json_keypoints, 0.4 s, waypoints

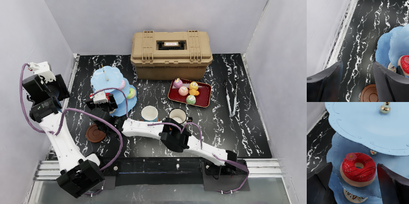R 317 289 153, 97 22 -5, 22 -98 2, 73. L 277 443 286, 84 27 -48, 31 -95 1, 49. Camera -184 20 947, 51 2 -86, -1 -100 -3
{"right": {"points": [199.7, 262.8, 159.3, 306.6, 334.2, 152.0, 326.9, 243.4, 154.3]}, "left": {"points": [176.4, 411.2, 343.1, 287.4, 410.2, 286.0, 266.3, 476.1, 285.6]}}

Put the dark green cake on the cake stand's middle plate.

{"right": {"points": [174.3, 255.7, 188.7, 281.2, 327.2, 181.2, 301.5, 235.8, 183.8]}, "left": {"points": [176.4, 411.1, 343.0, 287.6, 409.6, 286.1, 266.2, 476.4, 285.6]}}
